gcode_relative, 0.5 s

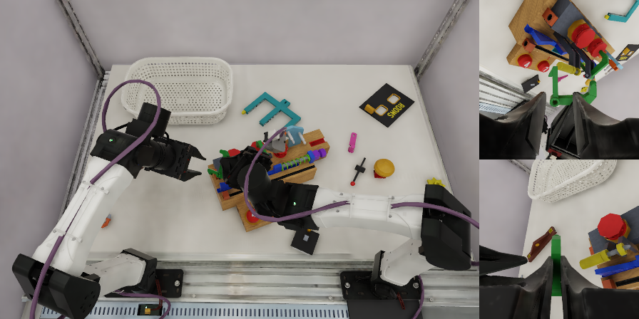R 241 88 228, 89 38 -26, 11 -72 -68, 10. L 228 160 229, 40 -31 -86, 82 -30 49, 31. Camera -182 46 958, 50 1 -86, 1 -100 -1

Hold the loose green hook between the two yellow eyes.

T1 G91 G1 X0.0 Y0.0 Z0.0 A0.0 B0.0 C0.0 S0.0
T2 G91 G1 X0.0 Y0.0 Z0.1 A-0.2 B-0.1 C0.1 S31.3
